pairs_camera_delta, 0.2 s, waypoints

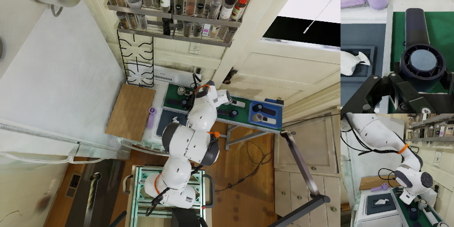R 107 -72 1126, -69 10 72, 21 -92 33, 56. Camera 1152, -1 -31 -95

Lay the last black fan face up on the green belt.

position x=+4 y=-9 z=+5 rotation rx=+2.4 ry=-2.7 rz=+1.9 grip=-40
